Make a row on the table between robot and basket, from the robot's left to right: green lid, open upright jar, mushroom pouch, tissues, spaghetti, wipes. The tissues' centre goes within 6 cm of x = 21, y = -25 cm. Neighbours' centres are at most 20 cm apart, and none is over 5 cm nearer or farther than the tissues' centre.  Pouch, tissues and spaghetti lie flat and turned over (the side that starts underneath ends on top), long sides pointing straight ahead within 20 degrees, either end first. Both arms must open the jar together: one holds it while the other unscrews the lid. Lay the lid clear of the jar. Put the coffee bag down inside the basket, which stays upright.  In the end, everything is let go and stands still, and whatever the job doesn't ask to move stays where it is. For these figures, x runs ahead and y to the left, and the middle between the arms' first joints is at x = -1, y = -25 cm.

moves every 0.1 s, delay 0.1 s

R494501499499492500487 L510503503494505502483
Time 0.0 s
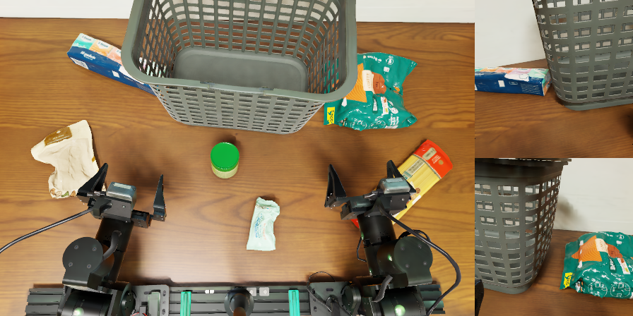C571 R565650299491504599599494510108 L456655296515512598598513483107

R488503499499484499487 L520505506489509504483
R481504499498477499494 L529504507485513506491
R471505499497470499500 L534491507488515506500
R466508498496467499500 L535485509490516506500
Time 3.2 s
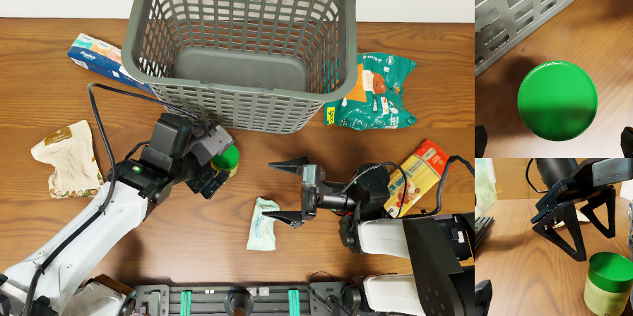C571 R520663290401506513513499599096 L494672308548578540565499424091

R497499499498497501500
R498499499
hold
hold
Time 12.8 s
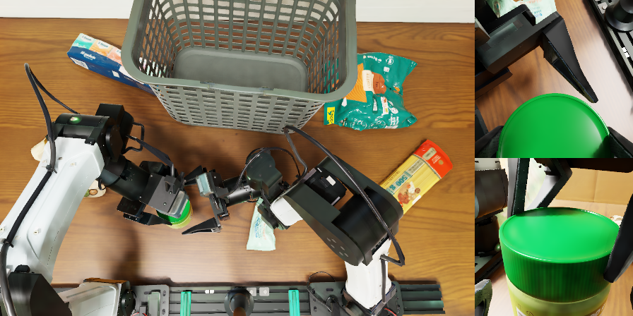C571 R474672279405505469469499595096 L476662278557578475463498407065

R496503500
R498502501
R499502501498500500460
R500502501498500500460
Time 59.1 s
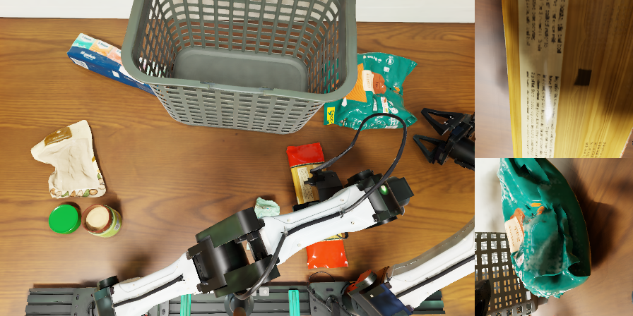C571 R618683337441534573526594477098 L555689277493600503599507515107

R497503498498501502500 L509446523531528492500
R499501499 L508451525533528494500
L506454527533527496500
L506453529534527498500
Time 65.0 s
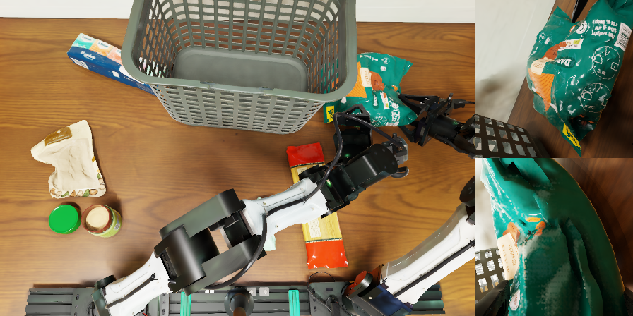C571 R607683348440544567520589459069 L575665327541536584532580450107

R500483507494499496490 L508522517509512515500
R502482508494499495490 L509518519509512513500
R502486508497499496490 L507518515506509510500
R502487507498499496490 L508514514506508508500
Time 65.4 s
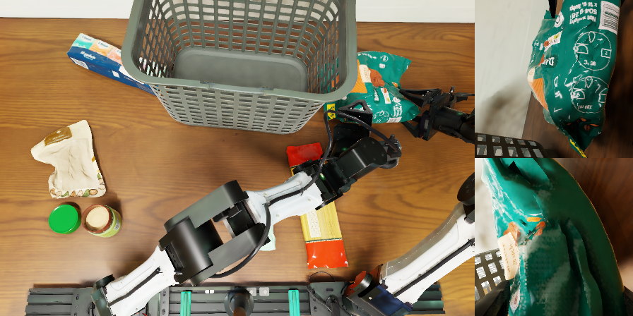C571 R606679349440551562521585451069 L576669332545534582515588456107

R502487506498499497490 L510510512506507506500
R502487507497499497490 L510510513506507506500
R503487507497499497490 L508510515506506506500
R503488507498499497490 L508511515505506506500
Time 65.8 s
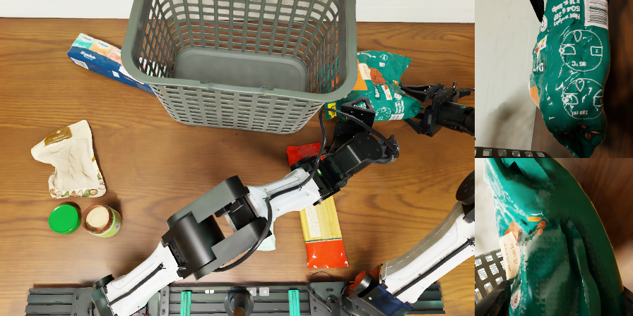C571 R606677350440555559522582447068 L577669334549531582509591460107

R503489507498499498490 L508510515505506505500
R503491506 L507510513504505504500
R502493506 L506510509503504503500
R502495506502499498490 L506511507502503502500
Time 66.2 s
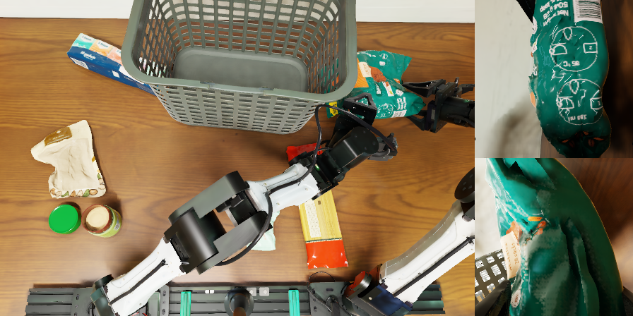C571 R607675350440557556523579443067 L578669336551529581504593464107

R502495505 L505511506
R502495505 L504512506
R502495505 L504512507
R501496504 L502511506
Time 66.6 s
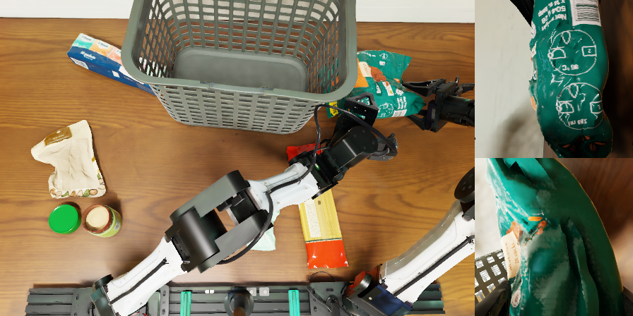C571 R607674350440558556523579443067 L579670337552529580503594465107

R501497503 L501505504
R500497502 L502499502
R500498502 L502496501
R500498501 L501498500
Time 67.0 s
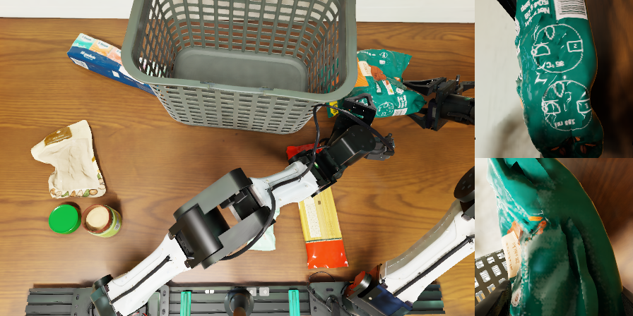C571 R607674351441558556524579444067 L579672338552529580502594465107

hold
L500502499
L500502499
L499502499
hold
L500502499
hold
L505505509497498501500
L511509519495496500500
L516510529494495499500
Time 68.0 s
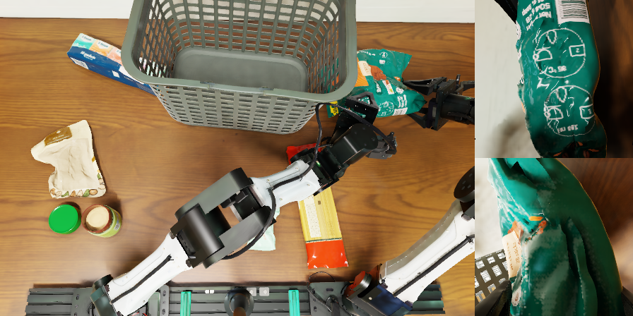C571 R607674351441558556525579444066 L581672339552531580501593464107

L516510535495495497500
L514507533497496497500
L512505529498497497500
L510503520499499497500
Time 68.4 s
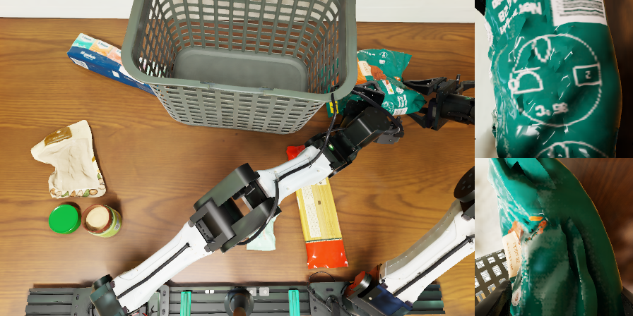C571 R607674351441558556525579444066 L586677350548535580501591460107

L508500514499500497500
L505499507
L502498504
L500498503499499498460
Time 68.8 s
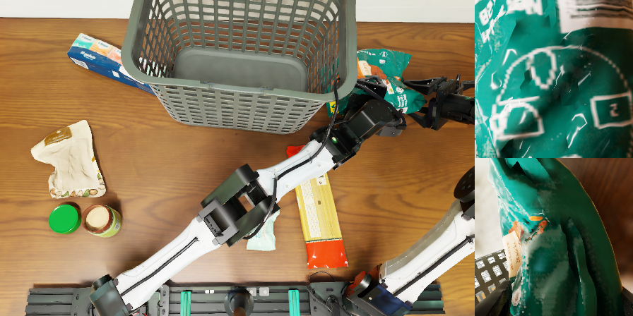C571 R607674351441558556525579444066 L589678354549534580503591460107

L499498502499499498460
L499500502499499499460
L499507500498501501460
L499506500499501501460
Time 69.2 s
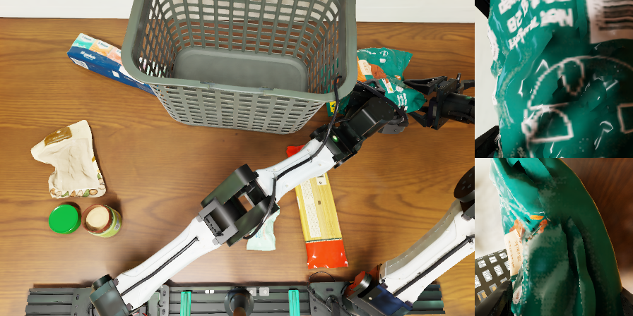C571 R607673352441557557525580445065 L589676354548533581506591460069

L499506500499501502460
R500501499499500501526 L499505500499501502460
R500501499499500500526 L499505500
R501501500499500500520 L499504500
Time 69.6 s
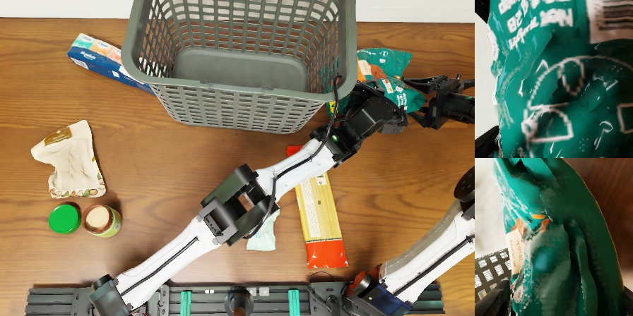C571 R607672352440556557524581446089 L589677354549534580503591460068

R502504499 L499503500
R508498494 L499502501
R514491488 L499502500
R520480485503500500500 L500497499
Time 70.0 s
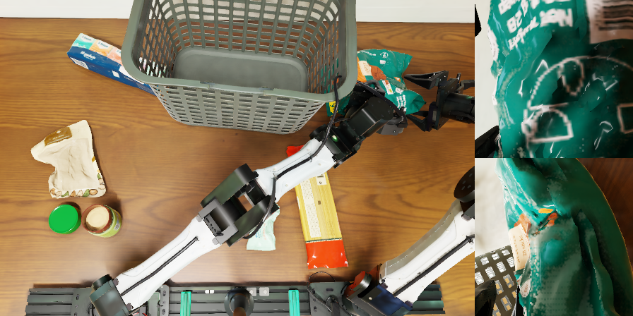C571 R606672351439557555523579444090 L589677354549534580503591460068

R526471483507500501500 L500493499
R525471485509500502500 L500490498
R524461485513500505500 L501476496
R522454483515499508500 L501462494499498497490
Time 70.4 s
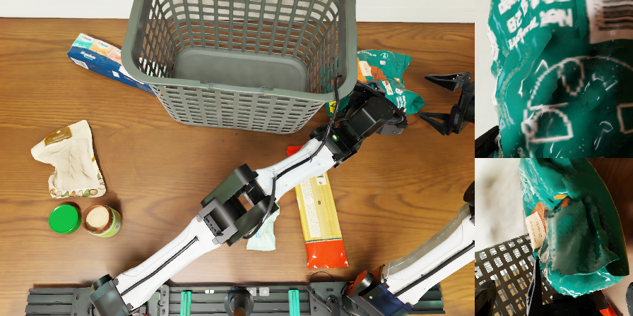C571 R613661344436550558517583446090 L589677354549535580500591459068

R518467489513499505500 L502453493500498496490
R514489497510499501500 L503448493501498494490
R505508500504498500500 L505445492502498493490
R502514500 L505443493502498492490
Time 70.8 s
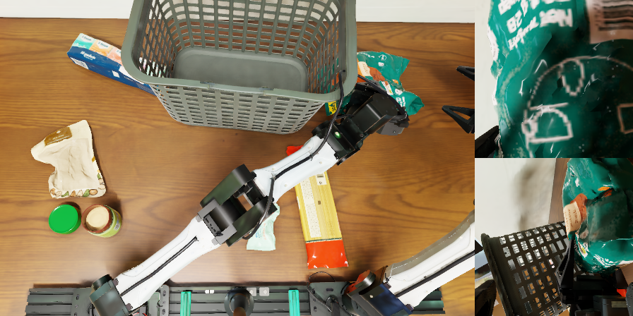C571 R617649342434540563513589457090 L588677353547540579496590456068

R502513499 L505440494503497491490
R502512499 L506438495504498490490
R502510499 L506437496505498489490
R501508498 L507435495506498489490
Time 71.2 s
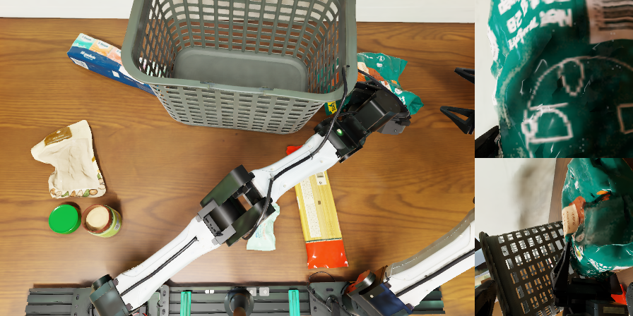C571 R617651342433540563513590458090 L588676353546543578495588454068

R501505498 L507433495506498489490
R501503498 L508432495507498489490
R501503498 L508433495507499489490
R501503498 L509434496508499489490
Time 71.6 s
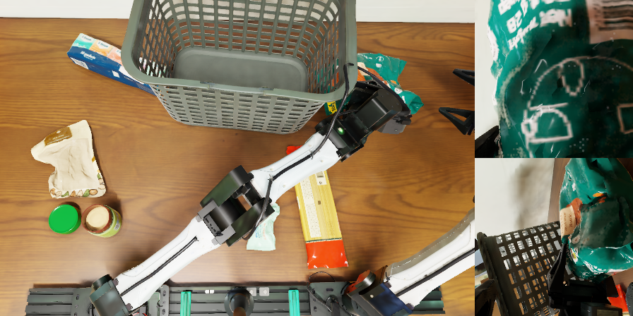C571 R617652342433540563513590458090 L587675352545545577495588452068

R501503499 L509434496508499489490
R501502499 L509434496508499489490
L509434496508499488490
L509434496509499488490
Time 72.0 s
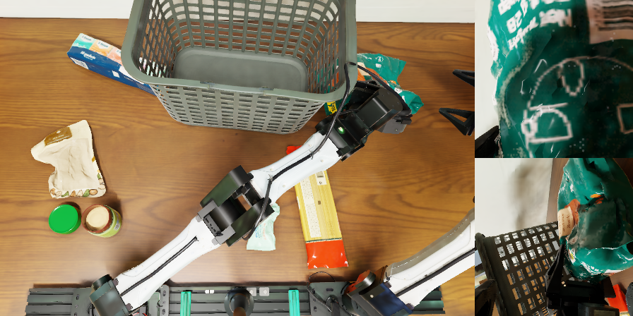C571 R618652342433540562514589457090 L587675352545546577495587451068

L509436496509499489490
L507439497508499490490
L504443499507499492490
L499449503507498493490
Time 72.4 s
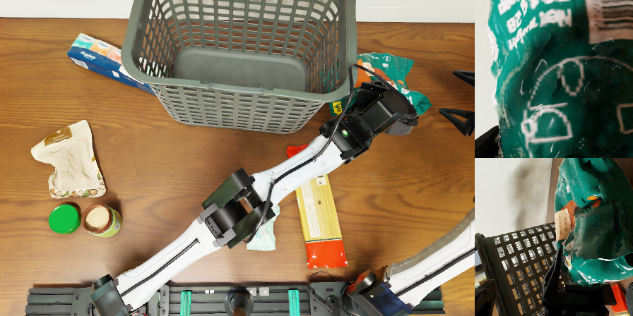C571 R618652342433541562514589457090 L590671350547542577498588453068

L495460506505498495490
L495478506503498498490
L497498504
L499515501499500503490
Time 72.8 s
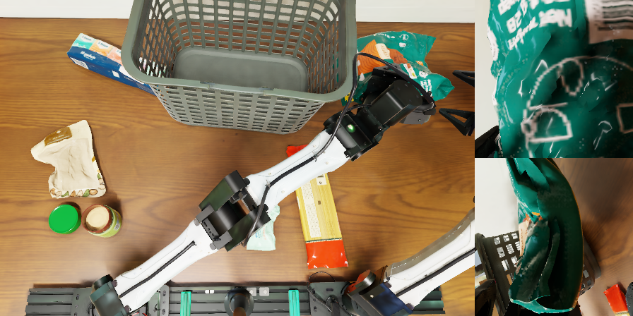C571 R618652342433541562514589457090 L591654351549532581506591459068

L500523500498501504490
L500523499498501504490
L500522499498501504490
L500517500498501503490
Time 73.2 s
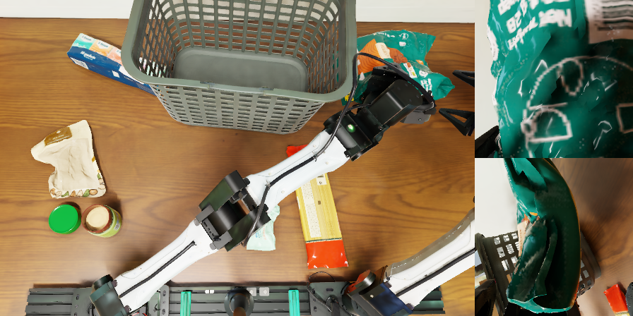C571 R618652342433541562514589457090 L591657351549534580505591459068

L501509500
L501507500
L501507500
L501507500
L500494492499499498490
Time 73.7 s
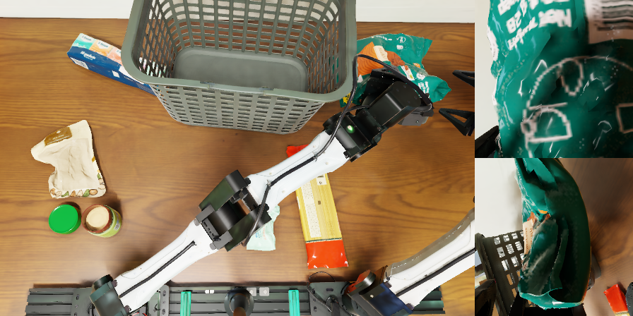C571 R618652342433541562514589457090 L591657351549534580504591459068

L499480485499497496490
L497474484499496495490
L497449481501495490490
L499430476502494486490
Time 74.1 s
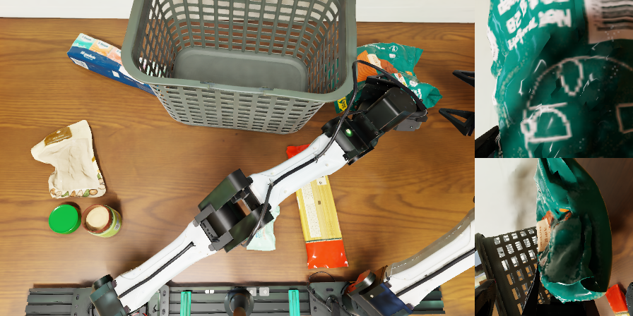C571 R618652342433541562514589457090 L589662348546539580502589455068

L500419474503493484490
L499431480503494486490
L496438481503494487490
L494444483503493489490
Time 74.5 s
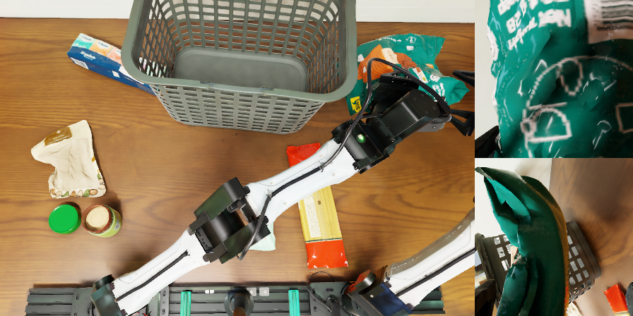C571 R618652342433540563513589457090 L591646341548532582513590458068

L493441482504492489490
R499502500 L494441483504493488490
L496430480506495486490
L497419476508497484490
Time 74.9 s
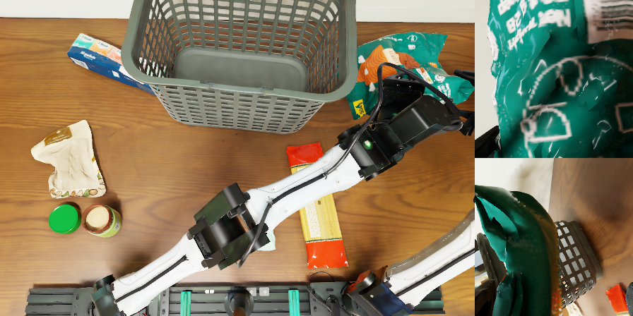C571 R618652342433540563513589457090 L591644339543531585515590459068

L497422478508498484490
R499503499 L498426481507499484490
L499421477507500483490
L500439479505501487490
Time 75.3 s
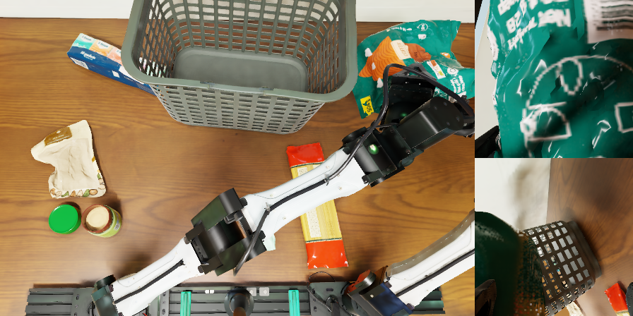C571 R618653341433541562512589455090 L591633336544523587522591464068

R488498494501498496500 L501444479506502489490
R477500486500496493500 L501442481507503489490
R467496479500495489500 L499435480508504489490
R475482486504495488500 L497440483507503490490
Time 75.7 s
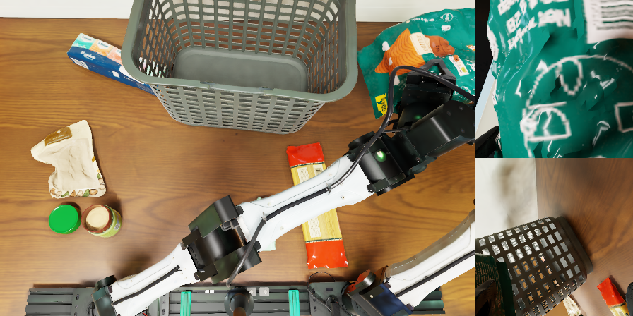C571 R614659337432545559513586450090 L593623331548517586527591467068

R475477485505495486500 L490433485507505491490
R473484482505495486500 L484427487506507491490
R466489476502494486500 L479422488505508492490
R476487484503495489500 L483436489504507493490
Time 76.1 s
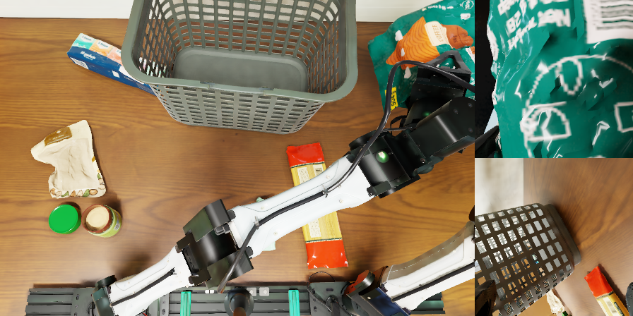C571 R603658330435553554526583450090 L592610327553511584530591470068

R477486484503495488500 L475449498500505496490
R474489482504495487500 L466460506497503498490
R467489477503494486500 L458461512495502499490
R476486484503496489500 L466459509497501495490
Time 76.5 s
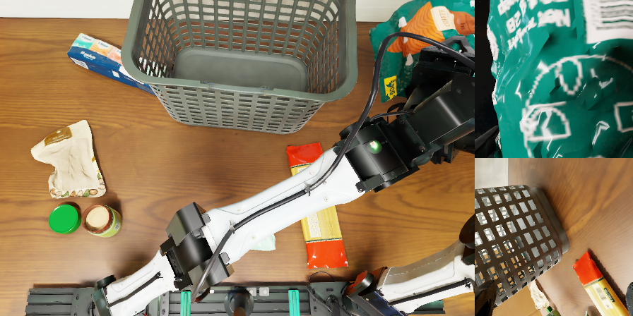C571 R594658323437560550537579451090 L584603329556517581524591465068

R478487484503496490500 L464459506497501493490
R476491482502497490500 L462462504495502493490
R468492477501496489500 L457466503493503495490
R477489485502497491500 L466472502495502495490
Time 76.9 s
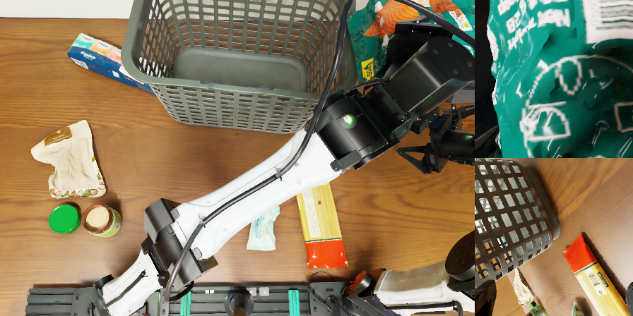C571 R587658317440565547545576453090 L575598332555521580524589460068

R478489484501498491500 L465481506495501495490
R476493482501498490500 L464491506493502497490
R469493477500497489500 L461498508490502499490
R479490484501498491500 L471496505492502498490
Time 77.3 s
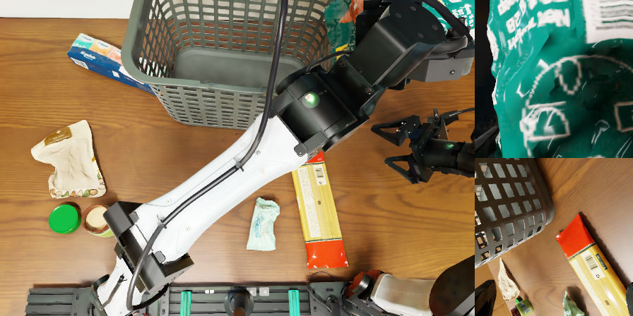C571 R576657309444571542556570455090 L561594336555528579523585454068

R480491485501499491500 L470494506493501497490
R476495481500498491500 L467495505492502497490
R469495477500497490500 L461498505491502497490
R480493485501499492500 L470495504493502496490
